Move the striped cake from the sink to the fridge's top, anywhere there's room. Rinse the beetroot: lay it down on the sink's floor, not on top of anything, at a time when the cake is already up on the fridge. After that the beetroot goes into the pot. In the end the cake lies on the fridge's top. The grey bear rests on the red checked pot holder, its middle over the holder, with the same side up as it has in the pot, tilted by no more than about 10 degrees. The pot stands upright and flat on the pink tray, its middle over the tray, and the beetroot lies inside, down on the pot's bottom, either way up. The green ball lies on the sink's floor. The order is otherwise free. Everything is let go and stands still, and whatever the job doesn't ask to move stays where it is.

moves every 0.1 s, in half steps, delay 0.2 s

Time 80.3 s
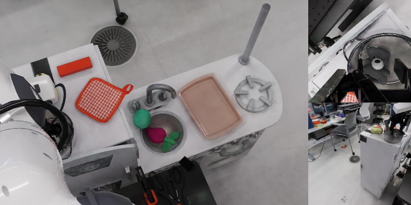C568 R433753329520598490410522538053e470620250

R505532513
R504524514
R502516515
R502516515
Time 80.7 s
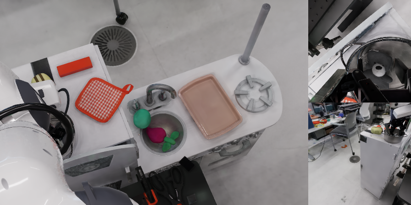C568 R434757329519598490410522538053e469621252

R501514513
R501514513
R501514513503500501460
R499510510502500499460
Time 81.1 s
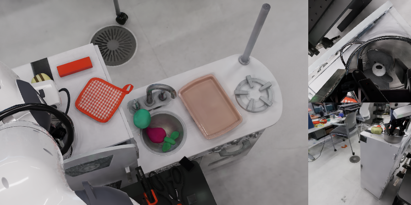C568 R434758329519598491410521538052e469621252

R499506505502500499460
R498500504500502500461
R498496504500502500471
R498496504500502500475
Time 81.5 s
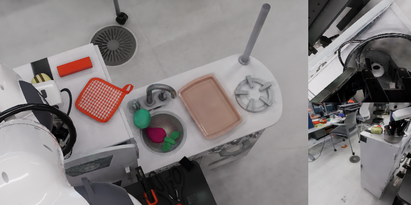C568 R435760330519598492410521538028e468621253

R497496502500500500475
R498496501500500500475
hold
hold
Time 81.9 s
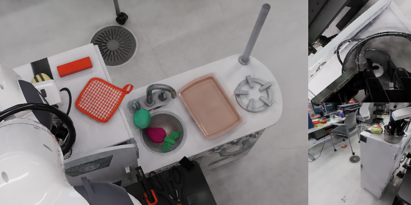C568 R434759331519598492410521538026e468621253

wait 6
R499478498
R497456499
R493418500
R488384500
R503368512498488501490
R517364525499478503490
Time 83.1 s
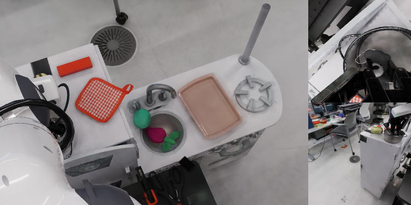C568 R434754332520598492410521539026e469621252

R548400546499454503490
R574436563498436501490
R599472579497424499490
R609492587497420499490
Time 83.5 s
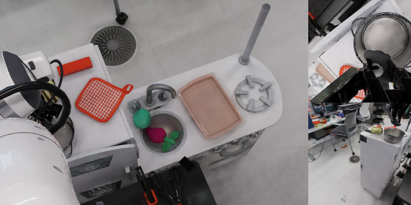C568 R436736337520598495406521528026e474618246

R603506593498416501490
R595516595499414503490
R574552579501430502490
R554586566500446500490
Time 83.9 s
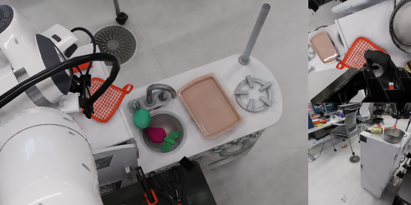C568 R452733349521598501403521491026e477617246

R529608541502464499490
R511620523500478500490
R502602511501486502490
R500580507503490501490
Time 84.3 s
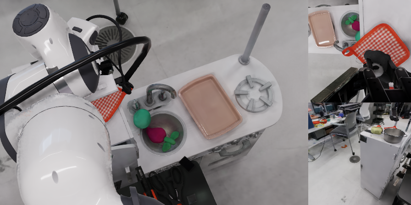C568 R461743357520598506408521468026e476620253

R502554508503492501490
R504538507503494501490
R504522507504494502490
R504512507504496502490
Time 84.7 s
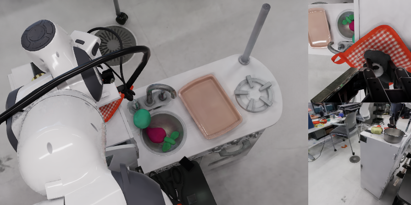C568 R460755358520598505409521465026e474623260

R504506507504496502490
R504504507504496502490
R503504505504496502534
R503504505504496502534
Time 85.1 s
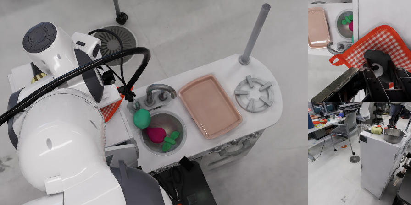C568 R460757358520598505409521465026e473624261

R504506502503496501534
R504506500503496501526
R502504499500496500516
R502502499500498500507
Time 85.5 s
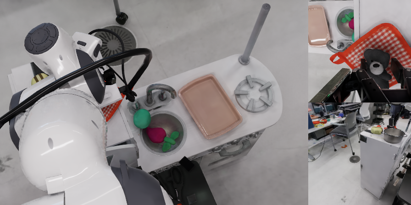C568 R460757359519598507409520464049e473624261

hold
hold
hold
hold
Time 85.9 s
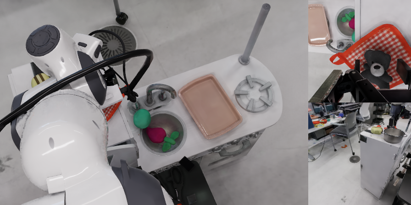C568 R461758359519598508409520463060e474624261

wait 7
R500478500
R500458500
R496424498
R495394491
R463384461495494503500
R429386430491486508500
R391408397489480513500
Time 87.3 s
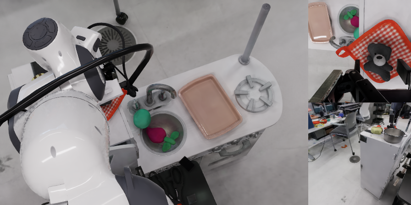C568 R461750360519598509409521463060e475622257

R371432374487476517500
R366450361485474518500
R371458358485474518500
R384460369486476515500
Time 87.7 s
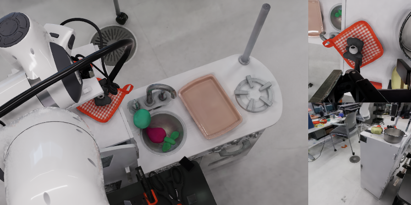C568 R446737350513599508413515454060e477617246

R394462379486478515500
R414466397487482514500
R430470411488484512500
R452478433491490508500
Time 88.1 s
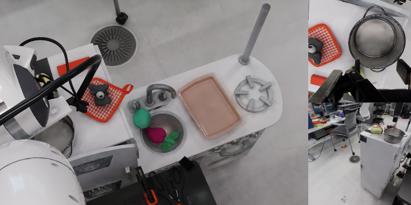C568 R428732334505600504418506442060e478615237

R467482447492492507500
R480488461493496504500
R488492468493498504500
R493492472492500502500
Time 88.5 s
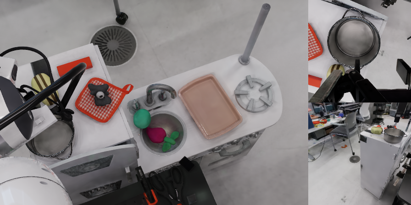C568 R420729327501600503422503438060e479614233

R494492474492500502500
R493492476495500503500
R493492476495500503500
R493492481
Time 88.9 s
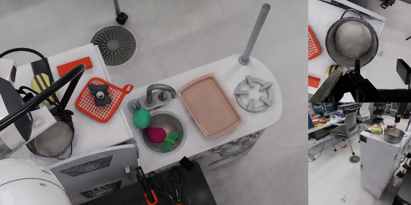C568 R420729326501600502422502437060e479614233

R495494484
R499496491
hold
hold
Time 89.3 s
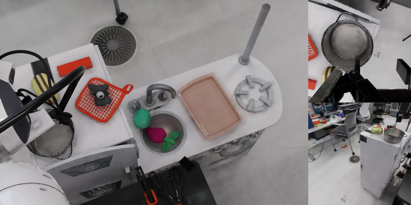C568 R419728324500600500422500437060e480614232

hold
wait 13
R498524504500502500491
R498544504500504500491
R499580505500506500484
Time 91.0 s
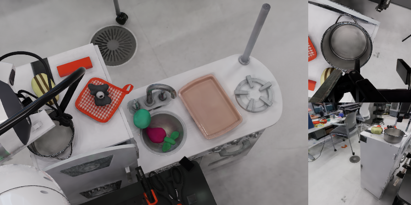C568 R420728323500600500422500437060e480614231

R499610505500508500492
R498616504500508500493
R498610504500508500500
R495586503500506500500
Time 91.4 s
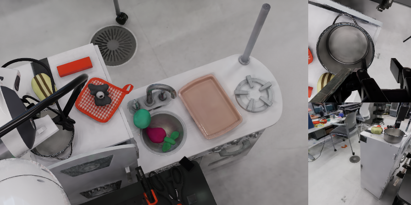C568 R420738323500600500422500438042e477615235

R495564503
R495546503
R497536502503506501500
R497524502503506501500
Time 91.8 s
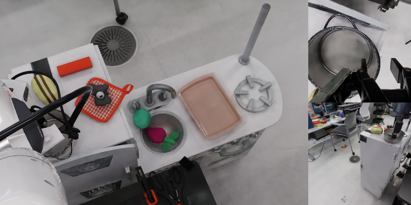C568 R420751324500600499422499438042e473617243

R498516501
R497508499
R497504499
R497504499503504501460
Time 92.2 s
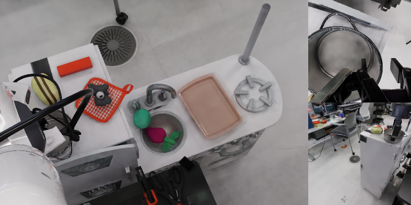C568 R420754324500600499421499438042e472618245

R497504499503504501460
R499504498502504499461
R499504498502502499471
R499502498502500499481
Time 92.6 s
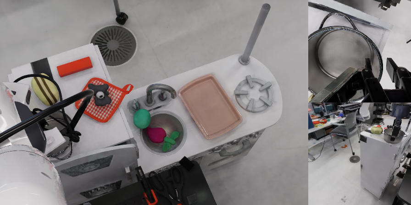C568 R419754324500600499421499439025e472618245

R499500498502500499491
R499502498500500500493
R499502498500500500493
R499502498500498500493
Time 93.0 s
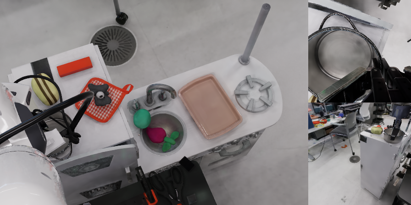C568 R419754324500600500420500440008e472618245

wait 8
R498478501
R497456506
R496416516
R499378526
R540358544
R581352559
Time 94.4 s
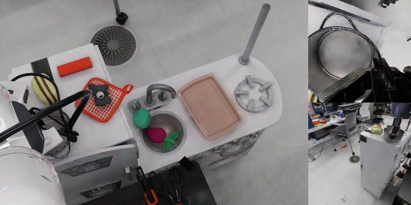C568 R418751325499600501420500440008e473617243

R633388569
R667428572
R685460571
R685478568495496499493
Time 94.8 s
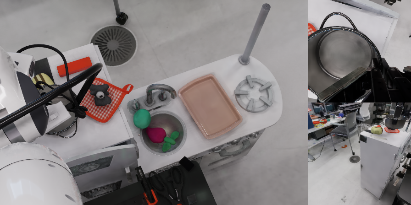C568 R428734334499600502419501441008e478615238

R682480565495496499493
R677480566495494499493
R674478572495494499493
R674480577495494499493
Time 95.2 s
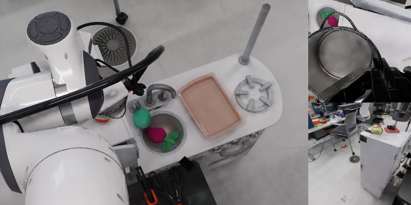C568 R456732344499600502418500442008e483615238

R674484579496494500493
R675486581496494500493
R673500582496494500493
R668512582495494503493
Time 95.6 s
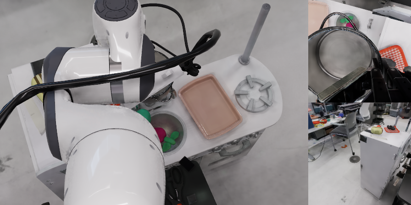C568 R483731353501600502419502442008e486616243

R660542583495494503493
R651566584495494503493
R629604578495494503493
R612630576497494502493
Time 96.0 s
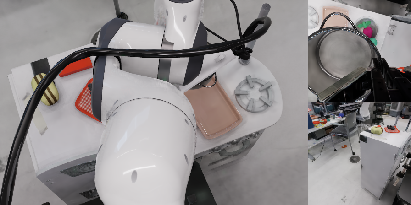C568 R509734363501600502419502442008e488620254

R585656571498494501493
R563672565
R543678558501494502493
R531682554502494503493
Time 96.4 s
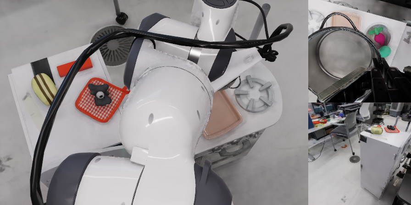C568 R525754369501600499419500442008e491630271

R526680549504494502493
R528680548504496502493
R526680545504496502493
R526682545504496502493
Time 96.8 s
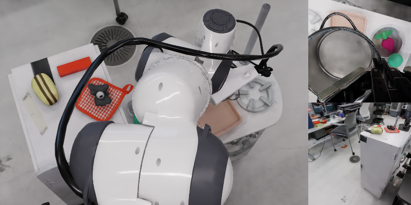C568 R529783372501600498419500441008e494645286

R521674541504496502493
R518668538504494502493
R515642538504494502493
R512618537505494501493
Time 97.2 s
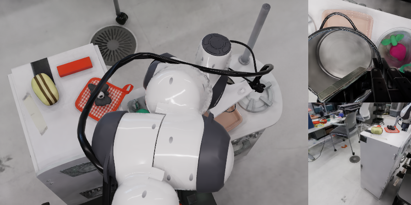C568 R531810373501600498419499442008e498663296

R512580537505496501493
R511552535505496501493
R509522532504496502493
R508506530504496502493
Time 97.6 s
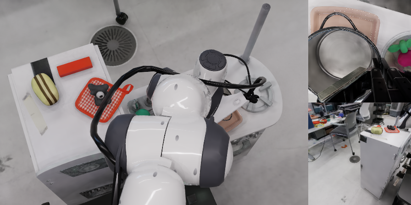C568 R532829374501600498419499441008e500679301

R508496525
R508494521
R507494517
R505496513
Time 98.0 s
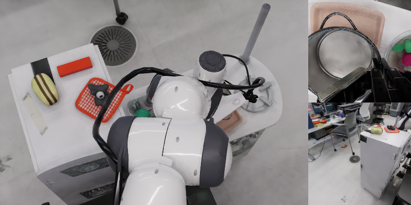C568 R532831376501600499419500441008e500682302

R504496511
R503498505
hold
hold
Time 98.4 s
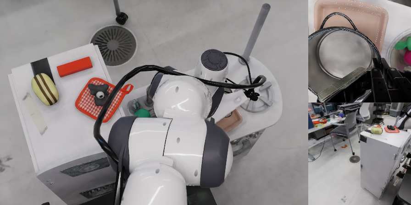C568 R533830378500600500420500440008e501683302

hold
hold
hold
hold
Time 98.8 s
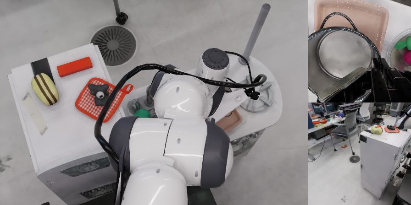C568 R533830378499600500420499440008e501683302

R502518499
R503536498
R503546498
R504552500
R505548504
R505542509
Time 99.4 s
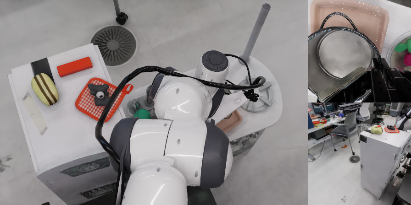C568 R533834377499600499420499440008e501686302

R504534511
R503528512
R502520511
R501512509
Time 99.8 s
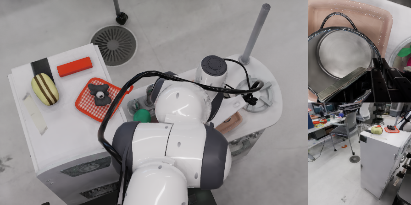C568 R533840377500600498421498439008e502691302

R501506509
R500506504
R500506504503502501530
R499506503503502501530
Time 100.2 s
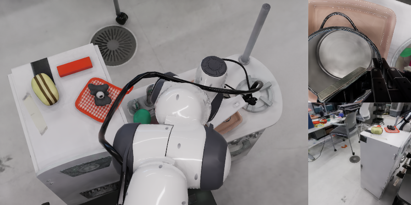C568 R533841377500600498421499439008e502693302

R499506503503502501530
R499504503502502499519
R499502503502502499510
hold
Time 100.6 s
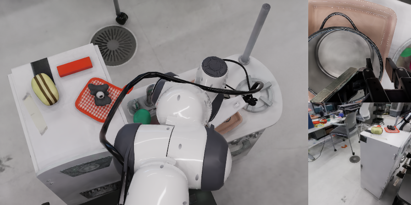C568 R533842378499600499420499439032e502694302

hold
hold
hold
hold
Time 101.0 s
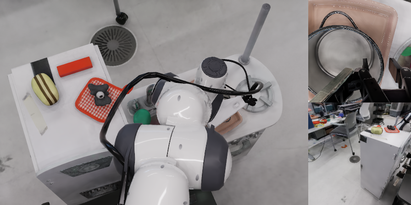C568 R533842378499600500420499440038e502694302

hold
hold
hold
hold
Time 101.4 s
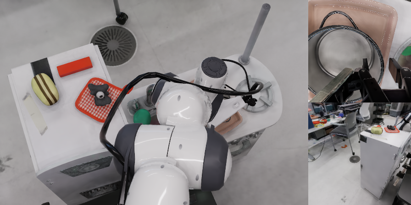C568 R533842378499600500420499440038e502694302

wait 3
R499478498
R499458498
R490426494501498502515
R480398486500498504515
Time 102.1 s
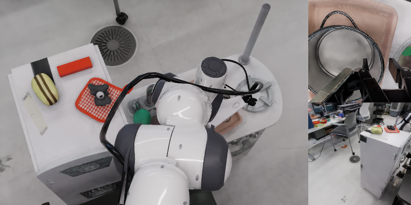C568 R533842378500600500420500440038e502693302

R437430463503490521525
R396474440505482536516
R375518425508478546521
R379546423510478545515
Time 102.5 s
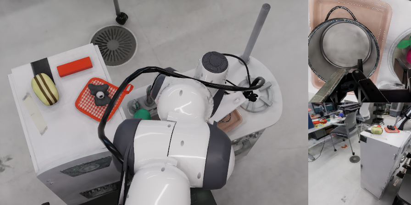C568 R530834379496600501421498439056e504687301

R403546434511482538512
R420542450510484533505
R442528469509488523506
R459520482507492517500
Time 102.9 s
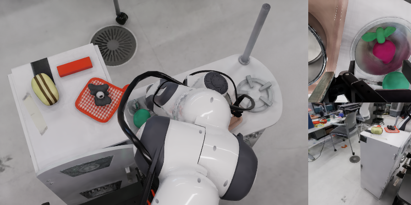C568 R513840369475597503429484432077e513685299

R477508493506494510500
R486502496504496507500
R493498500503498505500
R497496499
